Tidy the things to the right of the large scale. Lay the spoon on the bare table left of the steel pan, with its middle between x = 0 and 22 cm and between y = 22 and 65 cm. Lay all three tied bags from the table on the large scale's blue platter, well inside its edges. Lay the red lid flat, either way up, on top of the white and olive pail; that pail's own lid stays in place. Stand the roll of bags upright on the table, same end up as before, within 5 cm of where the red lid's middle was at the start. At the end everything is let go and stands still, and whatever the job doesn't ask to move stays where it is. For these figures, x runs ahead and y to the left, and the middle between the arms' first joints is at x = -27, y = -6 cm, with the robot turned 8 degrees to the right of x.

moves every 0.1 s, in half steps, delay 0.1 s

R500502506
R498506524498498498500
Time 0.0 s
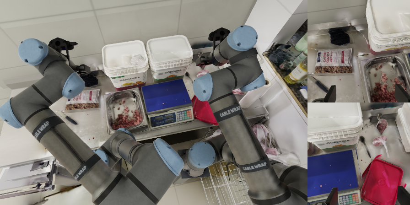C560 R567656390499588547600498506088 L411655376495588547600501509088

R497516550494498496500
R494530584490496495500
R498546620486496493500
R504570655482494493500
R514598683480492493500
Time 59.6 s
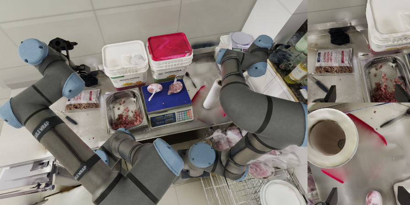C560 R627719419491599512503488599088 L411655376495588547600501509088

R679698580508510507500
R645662558506508504500
R655684544508508505500
R650688528508508505500
R643684517508508505500
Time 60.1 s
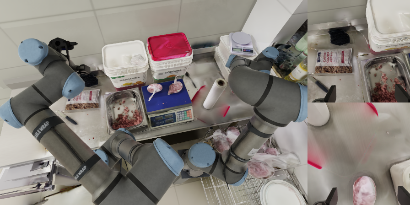C560 R651745429489598516508485599088 L411655376495588547600501509088

R618656508506506504500
R580610501504504502500
R548568499
R524538498
R510520499
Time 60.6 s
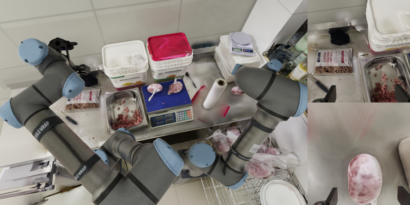C560 R665763430488597519511482598088 L411655376495588547600501509088

R504512498
R502508500
R500506500
hold
hold
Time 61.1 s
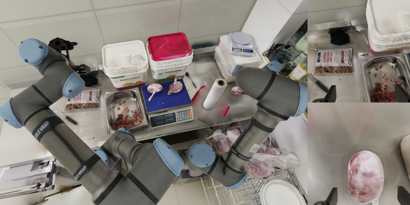C560 R666765430488597519511482598088 L411655376495588547600501509088

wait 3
R498510502
R498522504500498500500
R498532506
R498532506
R495536508500496500500
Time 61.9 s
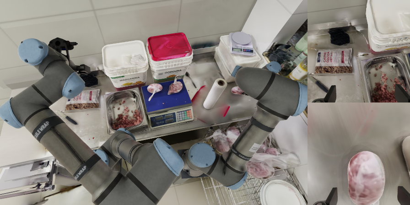C560 R665767430488598519511483598088 L411655376495588547600501509088

R495538508
R495542510500494500500
R495534508
R495536508
R495538508500496500500
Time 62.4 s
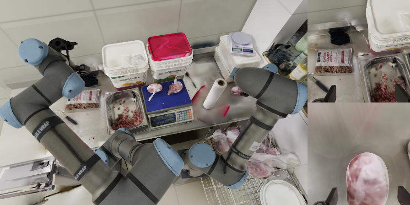C560 R665773432488598518508483598088 L411655376495588547600501509088

R495542510
R495534508
R496528506
R498520504
R498514504
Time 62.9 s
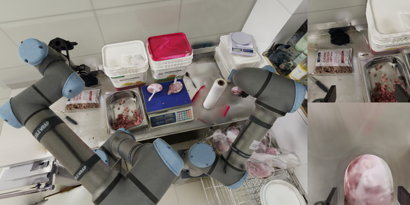C560 R664778433487598518507483598088 L411655376495588547600501509088

R498512502
R500508502500498500460
R500504502500498500460
R500502502500498500460
hold
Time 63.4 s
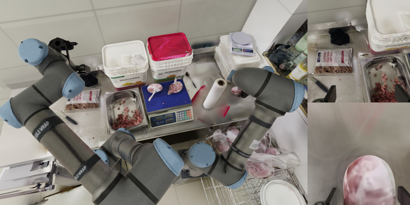C560 R664779433487598518507483598074 L411655376495588547600501509088

R500502500500500500460
R498502500500500500460
R498502500500500500460
R498502500500500500460
hold
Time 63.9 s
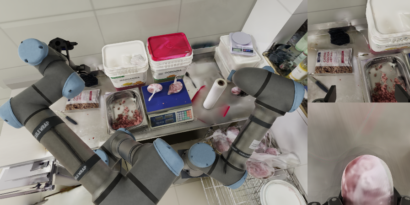C560 R664779433487598518506482598063 L411655376495588547600501509088

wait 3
R492480493
R487456489
R477418482
R471382480
R466360476
R462348471
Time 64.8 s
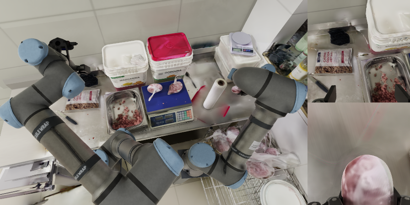C560 R661769431487598518506483598063 L411655376495588547600501509088

R445340482500498500490
R428338493500496500490
R412336504500492500490
R427374505500494500490
R423374509500492500490
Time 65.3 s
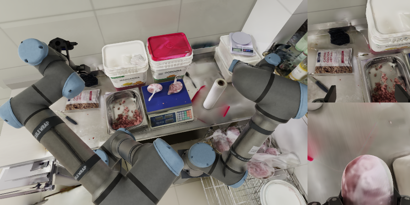C560 R651746430487598517504483598063 L411655376495588547600501509088

R419372511500492500490
R409360514500490500490
R403348518500490500490
R423378515502492500490
R421374515502492500490
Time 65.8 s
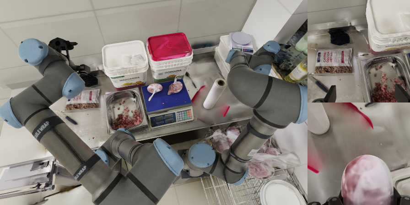C560 R638727432486598516499483599063 L411655376495588547600501509088

R445408508
R462434505
R478458505
R490476503
R496486502
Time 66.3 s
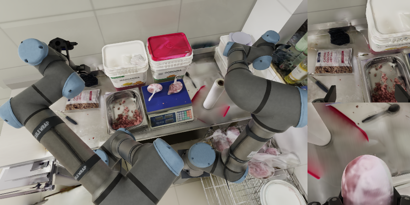C560 R632717433485598516497483599063 L411655376495588547600501509088

R498490502
R500492500
R500496500
hold
hold
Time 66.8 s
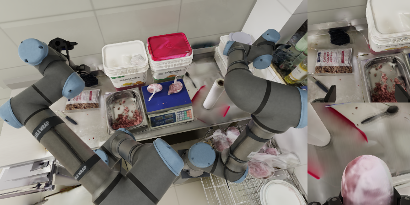C560 R631715433485597517497483598063 L411655376495588547600501509088

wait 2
R486504503
R445510510498500500490
R383520516496498498490
R312530520
R243540513496496498490
R281534506
